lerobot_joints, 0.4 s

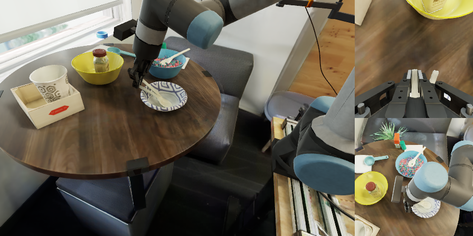R joints -191 -83 118 -141 -87 -11, 556 38 65, 27 0 -96, 0 -100 0, 9. Camera 279 500 393, 20 -72 -66, -93 -35 10
{"j1.pos": -191.5, "j2.pos": -82.7, "j3.pos": 118.0, "j4.pos": -141.0, "j5.pos": -86.8, "j6.pos": -11.1, "grip.pos": 10}

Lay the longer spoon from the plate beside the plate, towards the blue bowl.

{"j1.pos": -191.2, "j2.pos": -83.0, "j3.pos": 111.3, "j4.pos": -127.8, "j5.pos": -88.1, "j6.pos": -11.6, "grip.pos": 0}
